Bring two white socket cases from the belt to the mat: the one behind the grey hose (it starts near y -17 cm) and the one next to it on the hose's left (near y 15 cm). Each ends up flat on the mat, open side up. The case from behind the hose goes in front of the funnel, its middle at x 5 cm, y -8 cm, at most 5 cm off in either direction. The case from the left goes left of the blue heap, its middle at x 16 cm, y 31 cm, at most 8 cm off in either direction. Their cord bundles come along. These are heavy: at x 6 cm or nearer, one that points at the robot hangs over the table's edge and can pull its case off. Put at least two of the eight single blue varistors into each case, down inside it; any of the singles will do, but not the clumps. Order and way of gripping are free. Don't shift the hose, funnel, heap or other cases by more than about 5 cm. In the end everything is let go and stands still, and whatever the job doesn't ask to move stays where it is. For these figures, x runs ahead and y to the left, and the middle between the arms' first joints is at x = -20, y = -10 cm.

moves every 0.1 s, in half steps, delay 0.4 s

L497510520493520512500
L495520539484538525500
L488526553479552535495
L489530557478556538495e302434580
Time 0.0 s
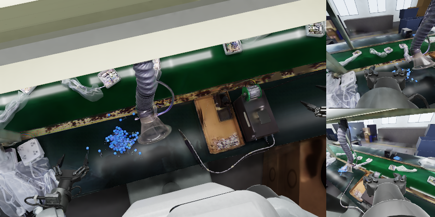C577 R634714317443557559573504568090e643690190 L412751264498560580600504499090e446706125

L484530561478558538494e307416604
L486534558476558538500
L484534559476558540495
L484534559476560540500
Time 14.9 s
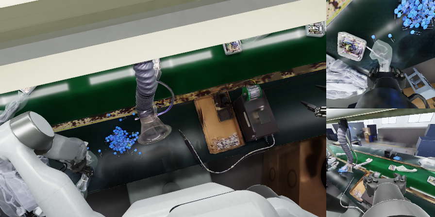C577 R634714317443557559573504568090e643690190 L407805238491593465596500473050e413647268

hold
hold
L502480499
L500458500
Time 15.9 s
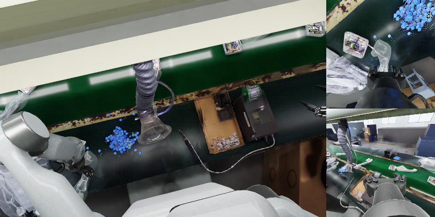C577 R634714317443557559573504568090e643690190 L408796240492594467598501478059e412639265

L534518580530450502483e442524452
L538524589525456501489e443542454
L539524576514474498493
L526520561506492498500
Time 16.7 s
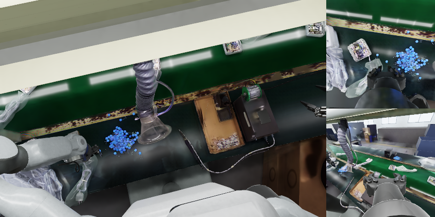C577 R634714317443557559573504568090e643690190 L420798266500600499592500540027e397638250

hold
hold
L498520501
L500540500
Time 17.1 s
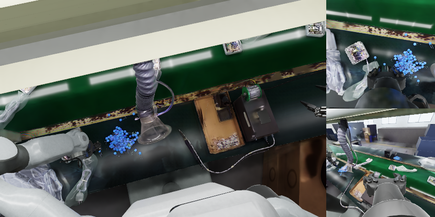C577 R634714317443557559573504568090e643690190 L421799269500600500592500540026e396642250

L499540498e478550488
L501528502e472542475
L501518502
L503512503
L499508502e485518484
L501508502e481520476
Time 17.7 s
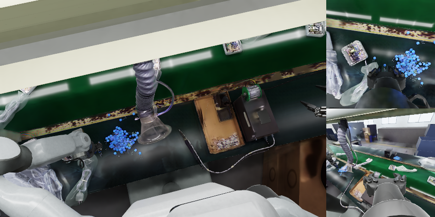C577 R634714317443557559573504568090e643690190 L421805269500600499592500540026e394647250

L500506500500498500474
L502502499500500500474
L499502498500500500484
L500500500500500500491e493506490
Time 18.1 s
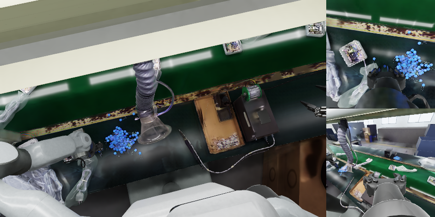C577 R634714317443557559573504568090e643690190 L421807269500600500592500540026e392651247

L500500500500500500491e493506490
L500502500500498500491
hold
hold
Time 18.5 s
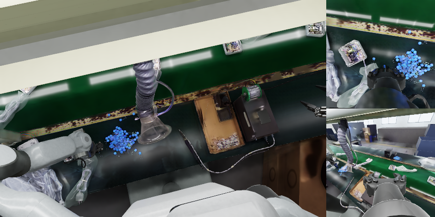C577 R634714317443557559573504568090e643690190 L421808269500600500592500540010e390653245

hold
L498474501
L496450499
L455442503
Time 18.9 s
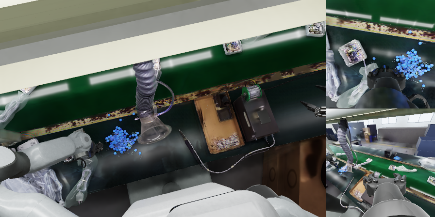C577 R634714317443557559573504568090e643690190 L421808269500600499591500541010e389653244

L415448500e462470413
L378468504e462486413
L369484509
L363496508
L362502505
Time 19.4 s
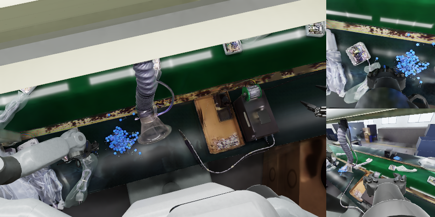C577 R634714317443557559573504568090e643690190 L415799269500600499592500540010e387648238

L388508503
L416510504e506500519
L460520499e512502536
L481528499
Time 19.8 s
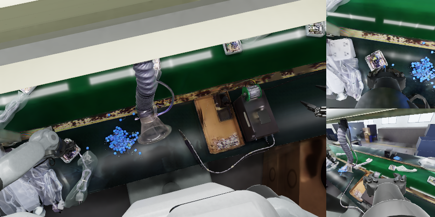C577 R634714317443557559573504568090e643690190 L391797270501600499592499540010e382646226

L498528494
L499522498
L501512504502500499514e513498530
L501504502502500499511e515492529
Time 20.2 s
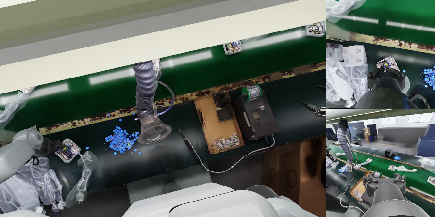C577 R634714317443557559573504568090e643690190 L377800270500600500591500541010e383647229

L495500497498502501509
hold
hold
hold
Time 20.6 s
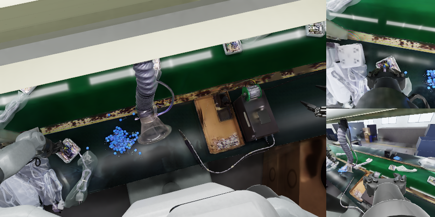C577 R634714317443557559573504568090e643690190 L377803270500600500591500541015e384649233

hold
R479512506496504499500 L510476499
R460522512492506500500 L516452499502500499500
R420540519485510500490e503476489 L561456501507502502500
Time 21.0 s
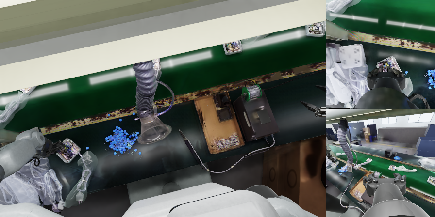C577 R634714317443557559573504568090e643689190 L377803270500600500592500540020e385648234

R400552527480514502490e507472494 L602476493509506504500e503464489
R379568521475512499486 L638492487508508500500
R376564525475514499492 L637496485508510500500
R371568521473512500491e545360554 L638498489508510500500
R373580516470510498494 L638500487509510502500e503520516
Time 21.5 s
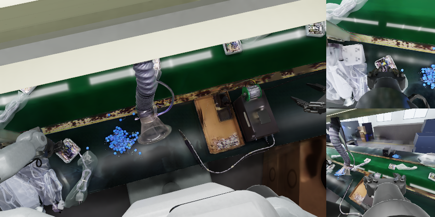C577 R625719322448561559579509561085e643687190 L383797270498600503592501540020e385642231

R372578518470510498494 L640500487509508502500e503532524
R371572521473512500500e528460631 L642500486508508500500
R367568522475510499500 L640500487508510500505
R365566522475510501500 L637500485508510500505
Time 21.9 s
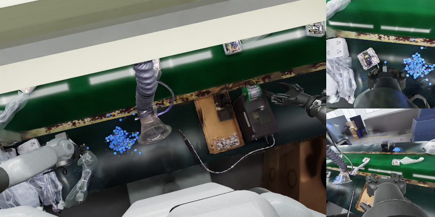C577 R603731329455570556586518547072e649670197 L408796269495599510594501535020e386641234

R364564527475512501500 L637502483508510500500
R366564526475512501500 L637502485509510502500e546570574
R369564528475510501500 L633508484506508500500e555580574
R370566527475512501500 L633512486506506498500
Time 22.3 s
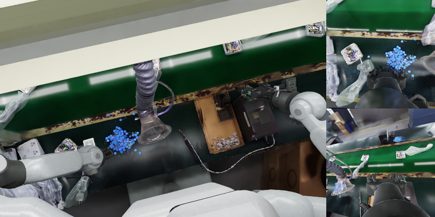C577 R581744335462579548592525531068e653663221 L434796268494598518595500530022e390649243

R371566529475512499500 L602516491
R370566527475512499500 L576518490
R372564531477514500500 L533512499
R373566530477514500500 L511504501
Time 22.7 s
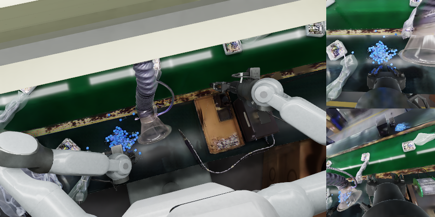C577 R558756341466586538594531514068e648665254 L460797266493597525597500525024e399661257

R373564530477514500500
R372562533477514500500
R372562531477516500500e367570574
R372564531477516500500e360582557
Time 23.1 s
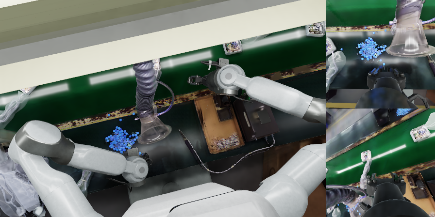C577 R534769347470592527595532497068e630669282 L473799265494597525597499524024e409670266

R372566525476516503500
R376564524475516501500
R404546520484512501500e377562515
R424532512488508501500e408558500
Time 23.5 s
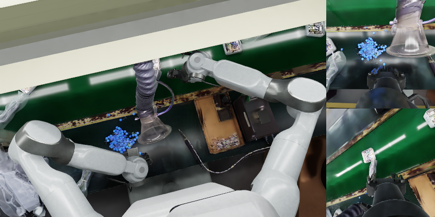C577 R512780354473595515593530480068e606678299 L473799265494597525597500524024e409670266

R461520501492506502500
R483508499
hold
hold
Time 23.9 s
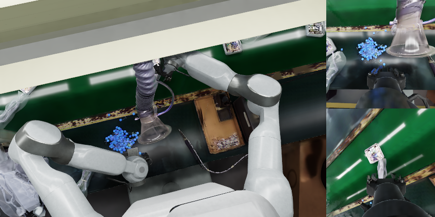C577 R492791359473596505591527467068e583689305 L472799265494597525597500524024e409670266

hold
R502522499499498498500 L499518502
R502542499499494498500 L498536507
R494556495 L499536504
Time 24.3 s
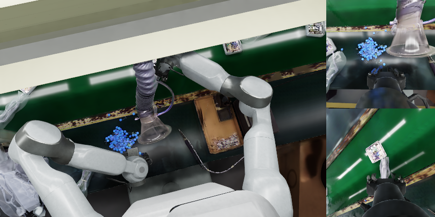C577 R489792359473596503590527465068e577693304 L472799265494597525597500524024e409670266

R488560495e471554479 L501528504
R486548496e472556477 L502518501
R482538489 L504514501
R488522493499502502491 L504510501e514500511
R493512498501500502491 L506508500e516498512
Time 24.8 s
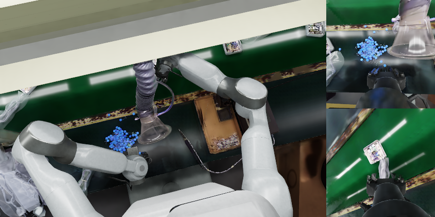C577 R489799360474596503591526468068e574696304 L471805266494596525597500525024e409673266

R498506499500500500460e494524487 L502504501500502500477
R499502498500500500460e494526487 L502502501500500500477
R492502494499502502460 L502500499500500500485
R494502495498500501468 L504500501500502500491
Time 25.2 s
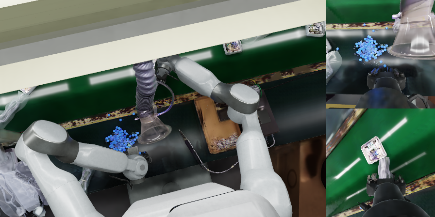C577 R487806359473596503591526467063e571703301 L471807267494597525597500525024e411674267

R494502495498498501469 L504500499500502500491
R494502495500498500469 L502500499500500500491
R496502495500500500469
R496502495
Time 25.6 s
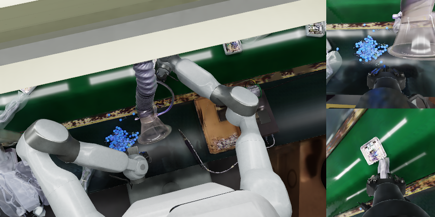C577 R487806360474596503591526467031e570706299 L471808267493597525597500525010e412674268

R497502497
hold
hold
hold
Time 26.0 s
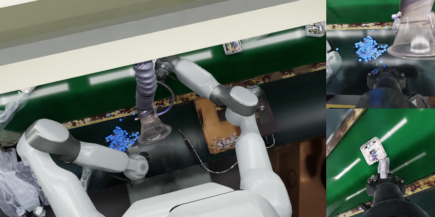C577 R487806360474596503591526467031e570706299 L472808267493597525597500524010e412674268

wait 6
R510480507500496500490 L500474494
R522460519500494500490 L501448487
R561428537504490501490 L452444493
R592408550509488504490 L404454501
R626416539514486504490e628474488 L366474505
R643432521518484503490e648474472 L364486510e411436395
R644448481518480503490 L356494513e419446386
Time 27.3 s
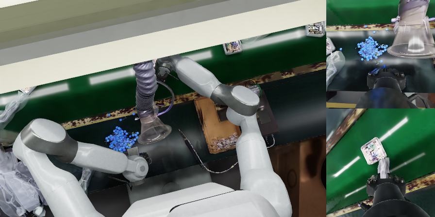C577 R489803359473596500592526471031e573704299 L470802265494597525597500524010e409669265

R641454455517478501490 L353496518
R614464419513478502490 L354496519
R591470397509480502490 L351494518
R571478377507478502490e612436432 L351494518e466472406
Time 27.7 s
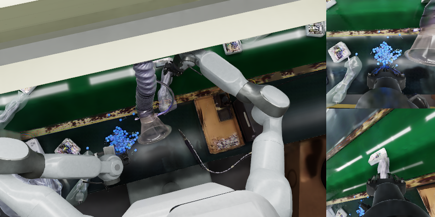C577 R509788362469595505594531487031e595699297 L446797266494597525597500523010e393655249

R564480375506478500490e599426434 L349494519e472484410
R568482376506480498490 L351500518
R561480378506482500490 L352502520
R556486371504484499490 L379508514
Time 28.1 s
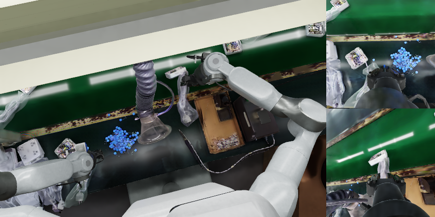C577 R527783344465594506594534505031e621693284 L419796269495597525597499523010e384646231

R553492368501484498490 L405510511e492512479
R547496368499484496490e546442435 L453520503e493522492
R545498366496486495490e539444439 L482528501
R537496369498486494490 L500526500
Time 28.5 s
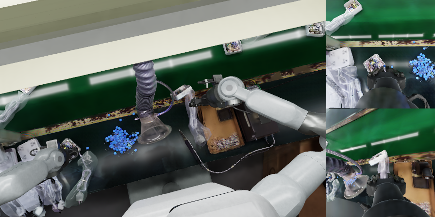C577 R537780318464593504591535521031e637681271 L392797272495597525597499524010e380645219

R533496370499486496490 L500522500
R499502367494480493490 L500512500500502500514
R468504374493478490490 L500504500500502500511
R407502408491474492490 L499500502500500500509
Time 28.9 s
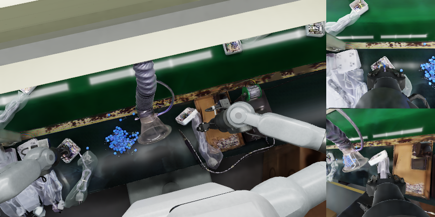C577 R544780290466594498589533531030e646673259 L383801273493597525597500525010e379648218

R371502435490472495490
R347502469494472495490
R346502484496474495490e327576658
R371498492498480499490e346536624
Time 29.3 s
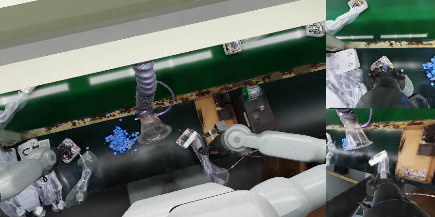C577 R543781266473596490586528541030e644674260 L383803273493597525597500524019e379649220

R409498501501484498490
R454498507501492498490
R479498508
R498498509
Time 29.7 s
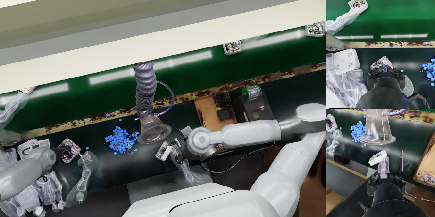C577 R518782257481596479580527553030e621692285 L383803273493597525597500524020e379649220

R501498510
R501498510
R500500508
R502500506
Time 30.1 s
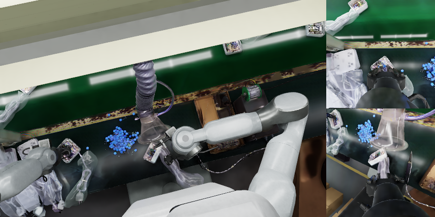C577 R509782256483596478577527557030e608694294 L383803273493597525597500524020e379649220

R501500504
hold
hold
hold
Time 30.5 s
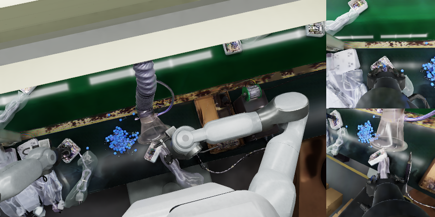C577 R509782257483596478577526557030e608694294 L383803273493597525597500524020e379649220

R489518514 L507478502500504500500
R479536527 L512454507502506499500
R487548514 L553458532506524498500
R502552493 L589476547510542497500
R519556480e501504498 L613490559512550497500e512502542
R525558480e504500499 L614498556510550497500e514512548
R527554486 L617500560509552495500
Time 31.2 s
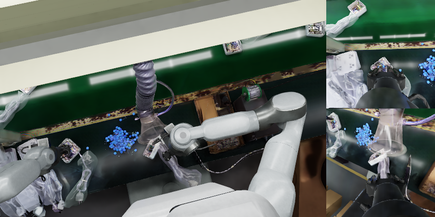C577 R507786261483596480578526557030e607695294 L385798275495596526598500519020e380646219

R520550490 L616500562512552497500
R517542487 L611502559512552497505
R513532488 L612502557510552497505
R509522489e493494506 L605508559508542500505e531526564
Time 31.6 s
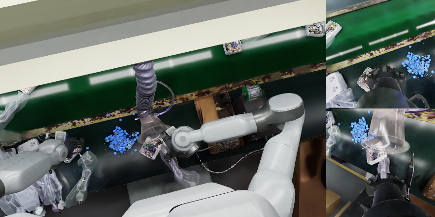C577 R509796259482596480577526558030e606697293 L406796286507594533599498485020e383646227

R510518491e491490511 L602516558508532498500e532536559
R507512496501500498514 L579520544504516499500
R504506499502500499507 L558518533
R504504499500498500529 L525512516
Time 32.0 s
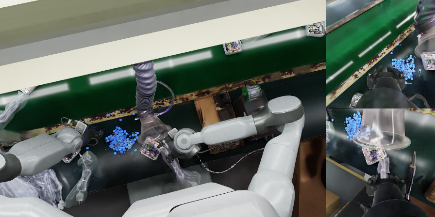C577 R511803258482596479578527557029e607698292 L429796298521592534587499450024e389648242

R503504495498498499523 L506504505
R503504495499500498517 L497500503
R501502496500500500505e493494506
R500500494e495492506
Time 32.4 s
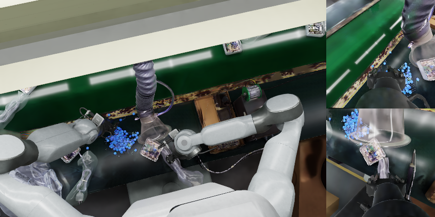C577 R512805258482596480578526557039e606697293 L444800306525591534581500441025e395653252

hold
hold
hold
R502476499 L504516507
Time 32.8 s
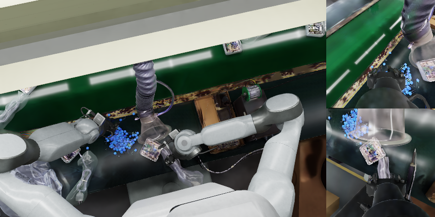C577 R512805258483596480578526557059e606697293 L444800307525591534581500441025e395654252

R502454499 L510532512
R520420513 L512532511
R536400525 L507524510
R570414546e585406476 L505516509
R596436560e603402452 L506512505
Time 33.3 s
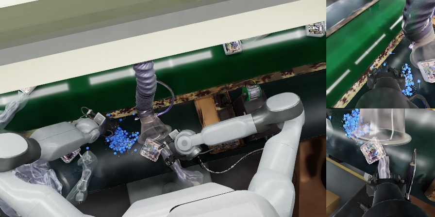C577 R513803257483596479578526557059e607694294 L444802308525591534581500441025e396655253

R615454567 L503508503
R611456566501506498500 L503508503
R586468552502506499500 L502506501501500498476
R559476539502506499500 L504502501501500498476
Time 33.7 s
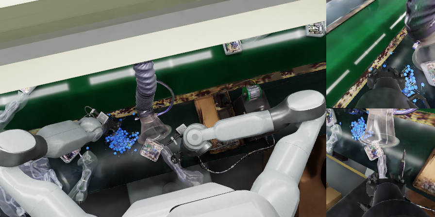C577 R522786261483596478576527559059e618682291 L446806309524591534581500441025e398659256

R533488522 L501502498500500500484
R513492517 L500500500500500500490
R504498507 L501500498500500500490
L501500498500500500490
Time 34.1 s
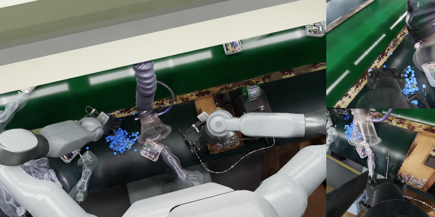C577 R540779270483596478577527558059e634669278 L446808310525591534581500441014e398660257

hold
hold
hold
hold
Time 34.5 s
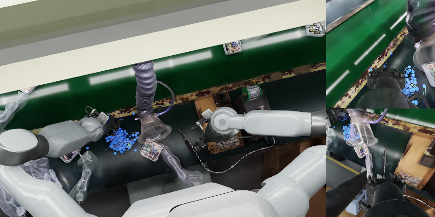C577 R543778272483596479578526558059e635663278 L446808310525591534581500441011e398660256

hold
L499474498
L501450498
L515442458500498500490
L529450414500494500490
L544472373498492499490
L553484366497492497490e461514445
L558492362497490497490e462530447
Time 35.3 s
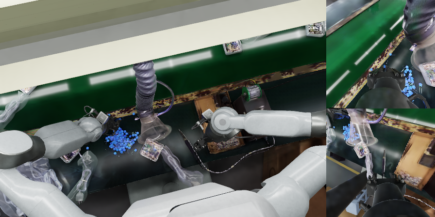C577 R543778272483596479578526557059e635663277 L446802309524590535581501442011e396656254

L559492364497488497490
L588494393497468497490
L609498423497446497490
L637502450498448494491
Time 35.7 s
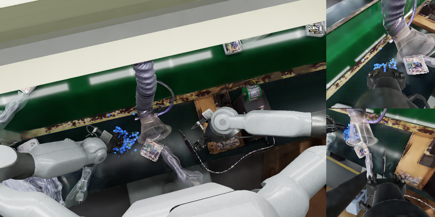C577 R543778272483596479578526557059e635663277 L453796287521590537585502448011e390655246

L640510466496456495491
L616512483499476496491e602584587
L586512490499494496491e592540573
L537522498
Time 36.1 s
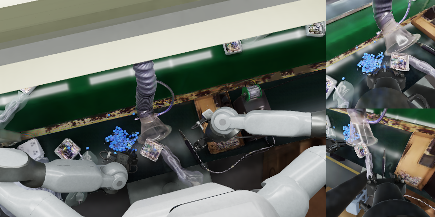C577 R543778272483596479578526557059e635663277 L468796269509590542597502474011e392670247

L508532500
L496530501e533494528
L501524502e542484538
L500510506502502501514
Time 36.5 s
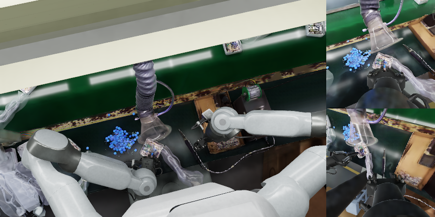C577 R543778273483596479578526557059e635663277 L489798266505591542599499489010e409686262

L497506503501500502511
L499502502501500502509e519488515
Le517488516
L500500506
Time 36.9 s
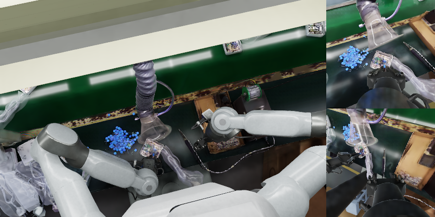C577 R543778273483596479578526557059e635663277 L489803265505591542599499489011e415686267

L499500504
hold
hold
hold
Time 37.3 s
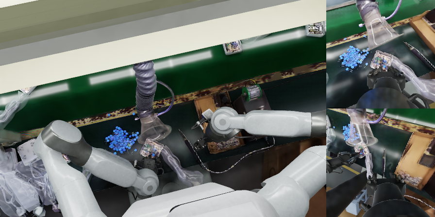C577 R543778273483596479578526557059e635663277 L489803265504591542599500489020e417685269

hold
hold
hold
hold
L491478490500506500500
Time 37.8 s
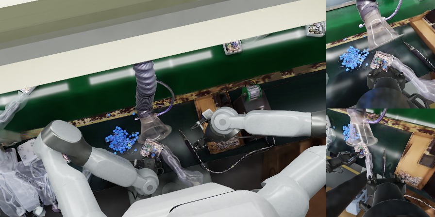C577 R543778273483596479578526557059e635663277 L489803266504591542599500489020e417684269

L484456482500510500500
L454466491499536498500
L428488502499562498500e447378482
L394506516501566504500e456372477
L396514522502566506500
L407516525502554506505
L424512524502542506505
